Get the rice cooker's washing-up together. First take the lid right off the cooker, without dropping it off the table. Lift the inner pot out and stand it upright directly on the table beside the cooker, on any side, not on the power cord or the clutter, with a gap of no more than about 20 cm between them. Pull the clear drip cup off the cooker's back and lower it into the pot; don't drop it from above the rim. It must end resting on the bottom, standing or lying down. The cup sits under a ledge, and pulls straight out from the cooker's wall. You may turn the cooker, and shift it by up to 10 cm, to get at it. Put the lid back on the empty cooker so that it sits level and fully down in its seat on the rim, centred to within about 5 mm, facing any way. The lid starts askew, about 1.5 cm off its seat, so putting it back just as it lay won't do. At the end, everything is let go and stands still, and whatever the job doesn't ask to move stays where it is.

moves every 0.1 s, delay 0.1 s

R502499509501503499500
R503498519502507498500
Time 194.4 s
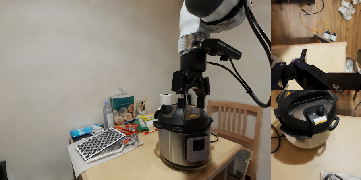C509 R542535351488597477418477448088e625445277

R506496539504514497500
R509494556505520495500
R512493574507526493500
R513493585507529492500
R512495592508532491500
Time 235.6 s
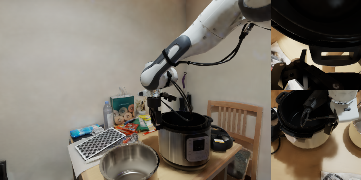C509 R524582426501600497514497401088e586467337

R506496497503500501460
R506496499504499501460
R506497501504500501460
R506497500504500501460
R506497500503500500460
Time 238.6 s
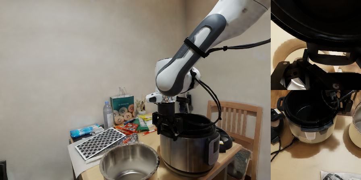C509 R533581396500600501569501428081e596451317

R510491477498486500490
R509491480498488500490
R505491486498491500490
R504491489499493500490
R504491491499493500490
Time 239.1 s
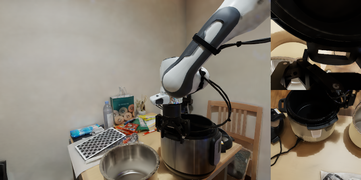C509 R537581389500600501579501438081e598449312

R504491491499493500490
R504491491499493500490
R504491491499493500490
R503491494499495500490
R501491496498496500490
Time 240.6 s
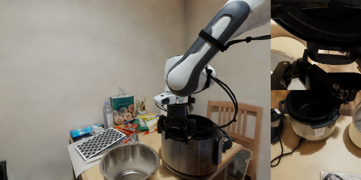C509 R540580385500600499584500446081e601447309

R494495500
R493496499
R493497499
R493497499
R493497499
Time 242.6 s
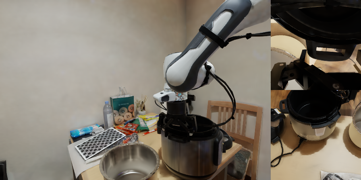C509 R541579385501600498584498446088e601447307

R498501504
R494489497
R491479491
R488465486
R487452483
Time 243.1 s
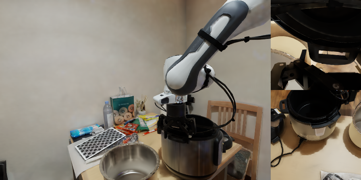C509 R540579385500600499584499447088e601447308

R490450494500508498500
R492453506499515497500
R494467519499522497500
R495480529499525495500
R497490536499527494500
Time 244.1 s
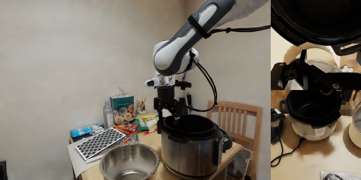C509 R534564400505600501551499414088e599449313

R492498543499528493500
R492498542499528494500
R490499541499528494495
R490499541499528495495
R489500540499528495493
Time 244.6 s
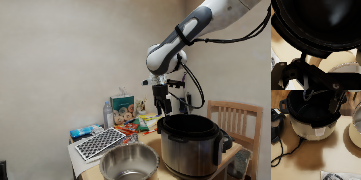C509 R533564414509600499519498402085e594455324

R488501539499528496500
R488502539499528496491
R487502538499528496500
R486502537499529497492
R485502537499529497500
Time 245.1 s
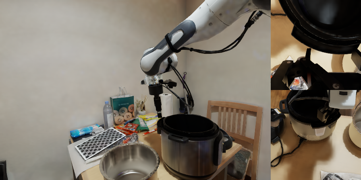C509 R530565428510599498485499401073e588464335

R484503536499529498493
R484504536498529498500
R486515532498526497493
R488526529497524496500
R491538519496517495500
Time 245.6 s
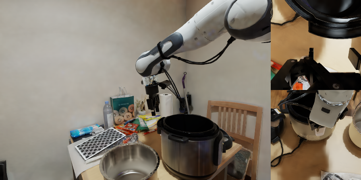C509 R527568441511599496453501412064e582476344

R493544510495511495500
R495534504496507496500
R497528500496504496500
R499521498496503497500
R500517497496502497500
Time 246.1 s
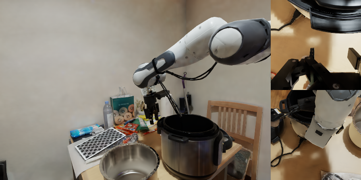C509 R525584445515599492444501417063e577489351

R501516496496502497500
R501511496497502497500
R501509496497502497500
R501507496497502497500
R501506496497502497500
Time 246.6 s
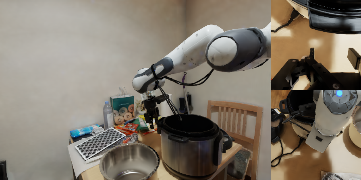C509 R525589445516598490444501417063e576493353

R502507496497502497500
R502507496497502497500
R502507496497502497500
R502504497497502497500
R502501497498502497500
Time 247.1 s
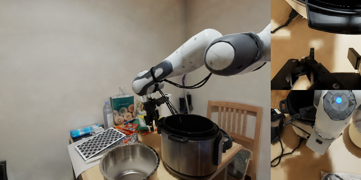C509 R526592445517598489444500417063e576495353

R501498497498502497500
R502497496498502498500
R502497496498502498500
R502497496498502498500
R501498497498502498500
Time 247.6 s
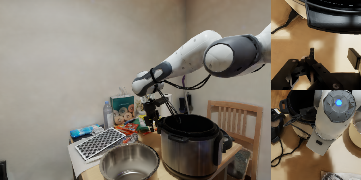C509 R526593445518598488443500418063e575496354

R500499498
hold
hold
hold
hold
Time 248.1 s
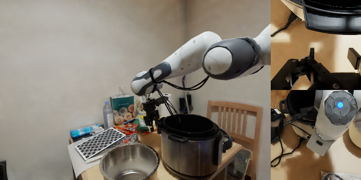C509 R526592444519597487442500418063e575498354

hold
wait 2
R504505497499501498500
R508511494497502496500
R512514491496502494500
R515516490495502492500
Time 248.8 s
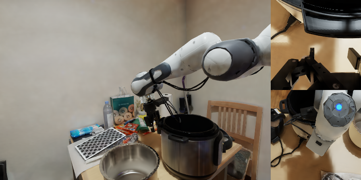C509 R527594443521597484441500419063e575499354

R515512491496501493500
R515508492497500493500
R514503493498500494500
R514500493498499495500
R511499496500499496500
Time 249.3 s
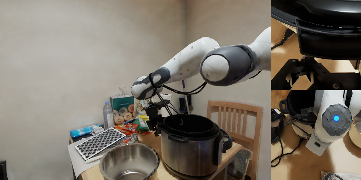C509 R532598438527594477440498420063e574502355

R508499498500499497500
R507499499
R506499499
R506499499501499498460
R505499500501499498460
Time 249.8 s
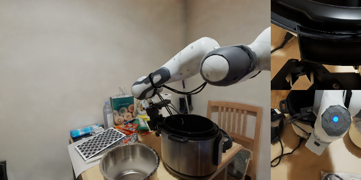C509 R533598438528593477439498421061e574502355

R505499499501499498460
R504500498501499499460
R503500498500499499460
R503500498500500500460
R503500498500500500460
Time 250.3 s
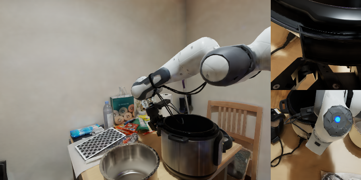C509 R534597438530593478440500420043e574501355

R503500498
R503500498
R503500498
R503500497
R499499500500500501490
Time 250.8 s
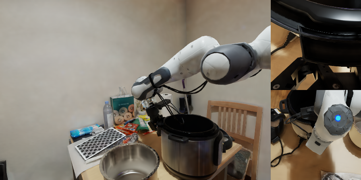C509 R534597438529593479440501420043e574500354

R494499503501500502490
R490499506
R486499509502500504490
R481498513503500505490
R476498516505500507490
R468498523508500511490
R460498528510500515490
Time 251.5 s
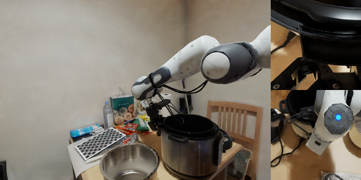C509 R533597439528594480441501419043e574500354

R458493528510501517490
R462488525509501517490
R471470518506502514490
R479455512504502511490
R478447499502501508490
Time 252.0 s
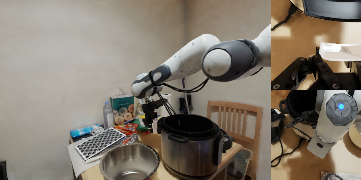C509 R523593448515599493441503419043e574497353

R474445488501501507490
R469461472499501505490
R466476462499501504490
R465489456498501503490
R472495466499501503490
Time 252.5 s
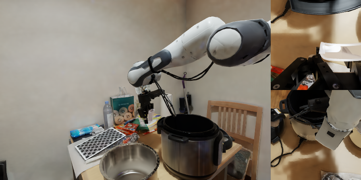C509 R515579442512599494441502419043e575488349

R475497467499501503490
R476498467499501503490
R475497463
R477496471500501503490
R480496468499501502490
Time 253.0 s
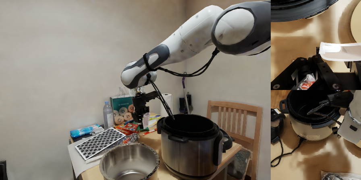C509 R508580427513599492441502419043e573482343

R482497466499501501490
R483498461498502500490
R485498470
R485498469499501501490
R486498467499501500490
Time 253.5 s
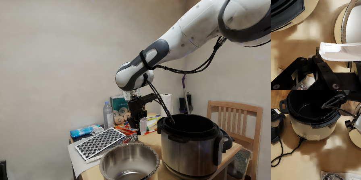C509 R504581412517598489441501419043e572476337

R485498462498501500490
R486497471
R485497469499501500490
R486497467499501500490
R485498462498501499490
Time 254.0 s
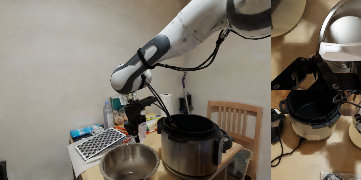C509 R503583398521597486441501419042e571472332

R485497470
R485496471498501500490
R486496474498502500490
R486495476498502500490
R486495478
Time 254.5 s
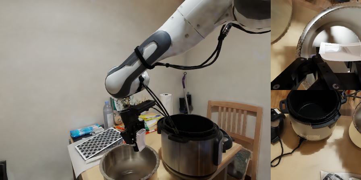C509 R501584384525595484442502419042e571470328

R486494482498502500490
R487493488
R487492491
R486492493
R486492493498502502490
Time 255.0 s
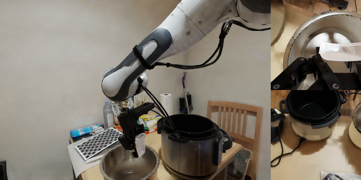C509 R501585377528595483441503419042e570468325

R485492493498502502490
R485493493498502501490
R485493493498502501490
R485493495498502502490
R485492498498502502490
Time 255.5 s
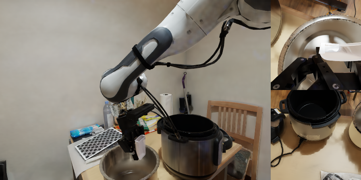C509 R501586373529594482441503419042e570468325

R485492501498502503490
R485491502498502503490
R485491502498502503490
R485491502498502503490
R486492503499501503490
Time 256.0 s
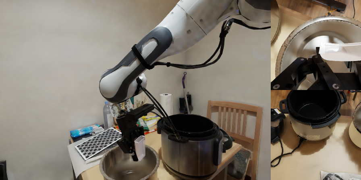C509 R500585373529594482441502419042e570468324

R488494504
R492497504
R495500503
R497502502
R498504501
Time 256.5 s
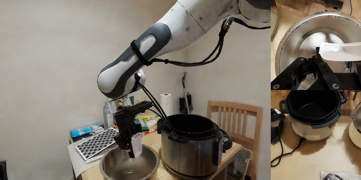C509 R497582373526595481440500420042e570468324

R499505501
R499505501
R499503501
hold
hold
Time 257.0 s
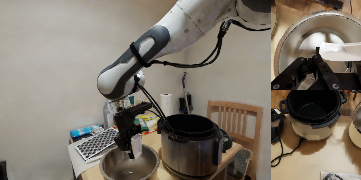C509 R497584374526594480440500420042e569469325

hold
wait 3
R501510500
R501520499
R501534499
R499546500
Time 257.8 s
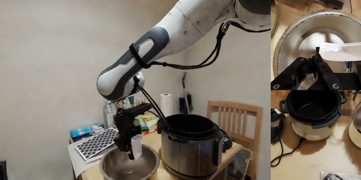C509 R497585373527594480440500420042e568470326

R498543501
R499546501
R499547502
R499539502
R499542502
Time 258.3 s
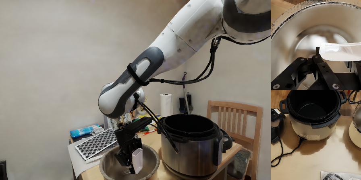C509 R497601373527594479440499420042e565476329

R499543503
R499538503
R499537504
R499533505
R498528506
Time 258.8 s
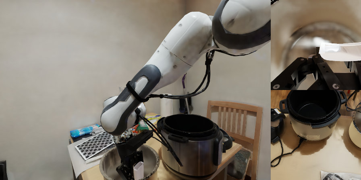C509 R497616372527594478440498420042e561483332

R497524506
R497520507503500500490
R497517507503500500490
R497514507503500501490
R497513506503500501490
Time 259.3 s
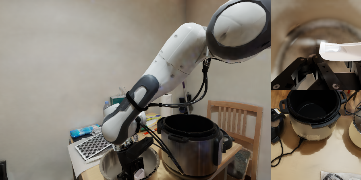C509 R497622372527594478440498420042e559487333

R497513506503500501490
R497513506503500501490
R497514506503500501490
R498512506503500501490
R498509506503500501490
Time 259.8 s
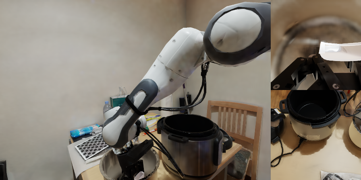C509 R497625372527594478440498420042e558489334

R498506506503500501490
R498504506503499501524
R498503505503499501524
R499503504503499500524
R500503503502500500516
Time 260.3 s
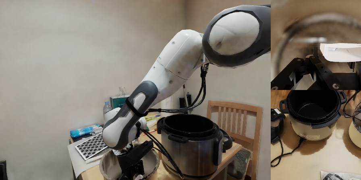C509 R497626373526594479440499420055e558490334

R501502501502500500506
hold
hold
R502500499
R502499499
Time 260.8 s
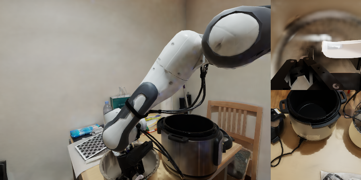C509 R496627374526595481441500420066e558490334

R502499498
R502499498
R502499498
R501499499
R501498499
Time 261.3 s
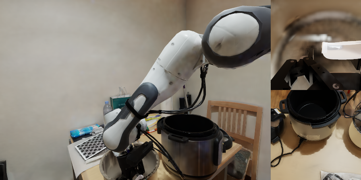C509 R497627373526595481440500420066e558490334

R500498500
R500498500
R500498500
R500498500
R500498500
R500498499
R501498499
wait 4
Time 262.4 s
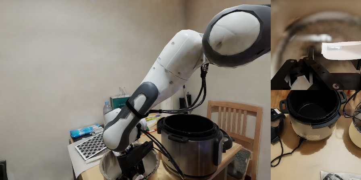C509 R497627373526595481440500420066e558489333

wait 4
R499489501
R499477501
R500464500
R502454499
R504446497
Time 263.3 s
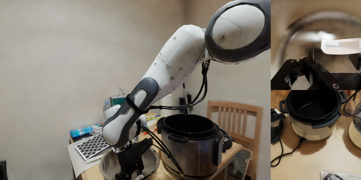C509 R495622374525595482440501420066e559486332

R505443496498500498500
R506433495498500498500
R506424494497500498500
R506415494497500498500
R505409493497500499500
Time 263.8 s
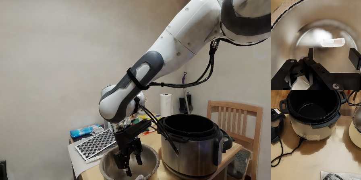C509 R496599375526595483440502420066e565475328

R509408498
R513409503497499500500
R529420517497497502500
R543430531498494504500
R562453546498492505500
